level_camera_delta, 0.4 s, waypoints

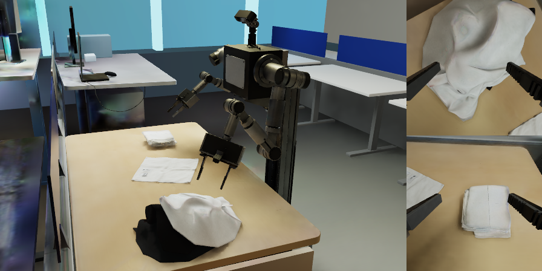R -191 657 2202, -73 62 -28, -38 -3 92, 92. L 28 674 1325, -35 89 -29, -91 -25 34, 92. Base. Head 0 50. Camera 862, 0 34 94, 100 0 0

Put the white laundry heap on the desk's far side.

R500500500500500500500 L499502499500500500460 B500500500 E500500
